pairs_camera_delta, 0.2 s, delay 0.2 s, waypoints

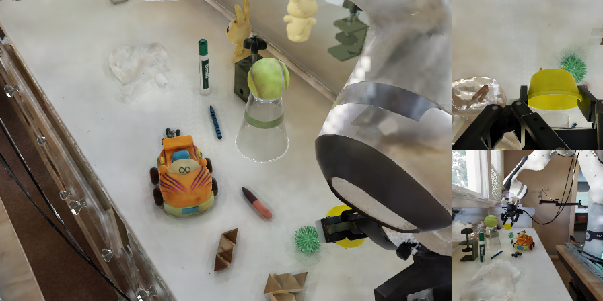R 162 96 625, -13 23 96, -97 18 -17, 58. Camera 603, 0 -69 -73

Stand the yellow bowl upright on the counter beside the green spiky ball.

position x=+24 y=+33 z=+20 rotation rx=+7.2 ry=-4.1 rz=-2.4 grip=-40
